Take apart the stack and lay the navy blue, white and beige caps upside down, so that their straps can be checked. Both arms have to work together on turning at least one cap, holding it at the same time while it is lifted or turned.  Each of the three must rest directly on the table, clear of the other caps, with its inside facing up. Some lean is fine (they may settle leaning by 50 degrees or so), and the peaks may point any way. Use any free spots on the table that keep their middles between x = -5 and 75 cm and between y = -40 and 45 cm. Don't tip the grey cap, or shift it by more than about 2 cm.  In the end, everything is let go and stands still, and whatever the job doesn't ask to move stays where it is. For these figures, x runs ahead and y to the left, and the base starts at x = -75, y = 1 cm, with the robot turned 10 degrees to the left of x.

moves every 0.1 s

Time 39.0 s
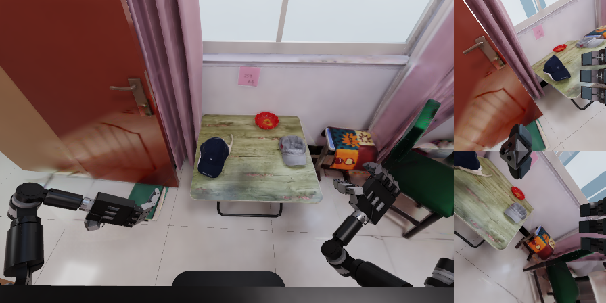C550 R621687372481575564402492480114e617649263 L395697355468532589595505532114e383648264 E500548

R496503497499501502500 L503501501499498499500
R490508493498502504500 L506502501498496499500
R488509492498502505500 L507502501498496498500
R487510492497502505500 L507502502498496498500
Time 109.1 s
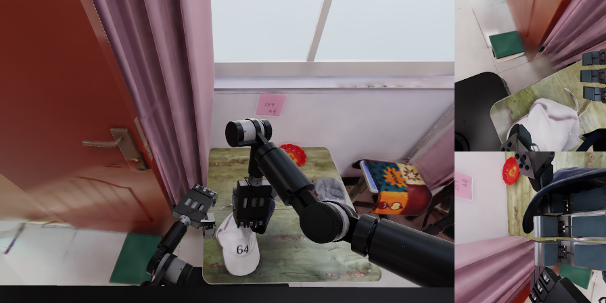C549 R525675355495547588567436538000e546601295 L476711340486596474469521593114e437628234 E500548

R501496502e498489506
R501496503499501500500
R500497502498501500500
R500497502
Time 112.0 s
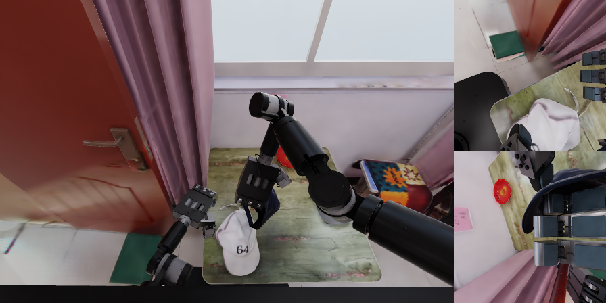C549 R533669364517555582581445520000e551593307 L476711340486596474469521593114e437628234 E500548

R507500505500507502500
R510499507500510503500
R511499508499512504500
R507500505499508502500
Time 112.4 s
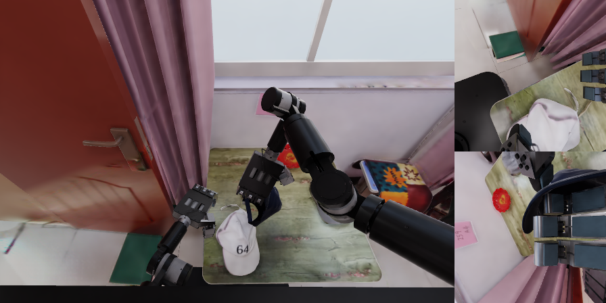C549 R536668366525557578585449510000e552594308 L476711340486596474469521593114e437628234 E500548

R507500505499507502500
R510499507499510503500
R511499508500511504500
R507500505500507502500
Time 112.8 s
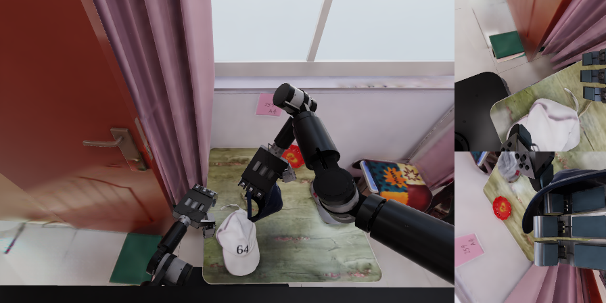C549 R541668369534559574588453497000e554594309 L476711340486596474469521593114e437628234 E500548

R507500505500507502500e501494503
R510500507499510503500e502494505
R510499508499511503500
R506499506500507503500
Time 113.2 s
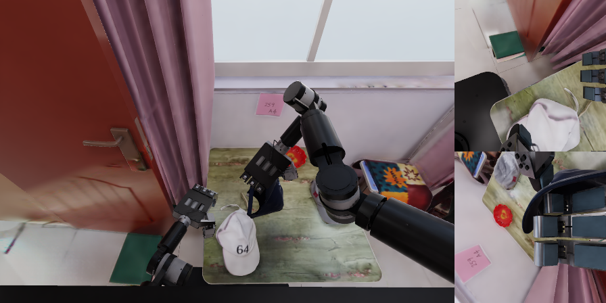C549 R544668371541561568589456486000e555593311 L476711340486596474469521593114e437628234 E500548

R507499506500507503500
R510499507499510503500
R512500508499512503500
R507500506500507502500
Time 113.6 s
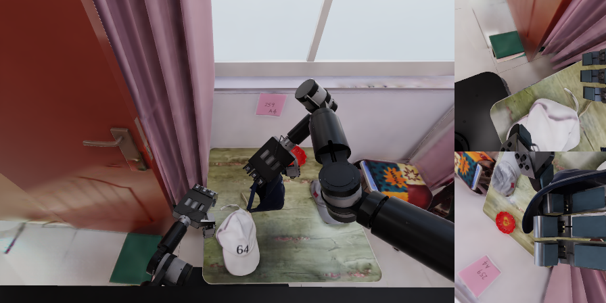C549 R549668374548563561588460474000e557594312 L476711340486596474469521593114e437628234 E500548

R506500506501507503500
R509502508500511504500
R510502508500512504500
R508505508502512504500e498498500
